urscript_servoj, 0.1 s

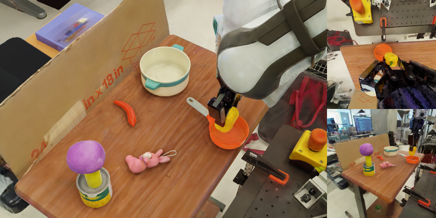R joints 3 -1 -17 -150 1 150 -15, 427 -100 102, 2 1 -100, -2 100 1, 42. Camera 218 385 743, 39 -50 -77, -79 -61 0
servoj([0.0578, -0.0119, -0.2938, -2.6157, 0.0213, 2.6244, -0.2699])
rq_move(134)

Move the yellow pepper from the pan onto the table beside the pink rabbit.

servoj([0.1496, -0.0565, -0.1835, -2.6039, -0.0344, 2.5564, -0.0112])
rq_move(250)
